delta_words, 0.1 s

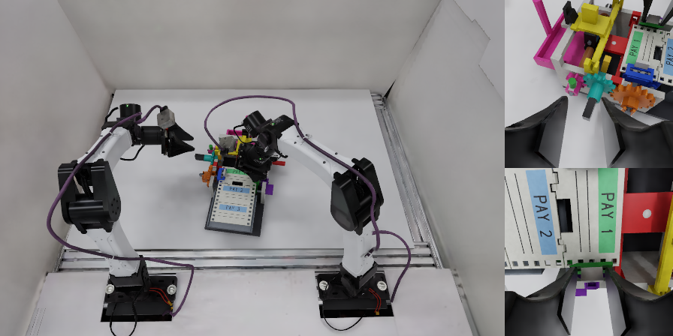R 6 822 487, -42 91 5, 15 1 99, 29. L -196 773 574, 95 24 20, 21 1 -98, 37. Camera 946, 0 85 53, 100 0 0

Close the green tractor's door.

R left 7 down 10 away 2 tipleft 1 open 1 L right 0 tipaway 0 open 1
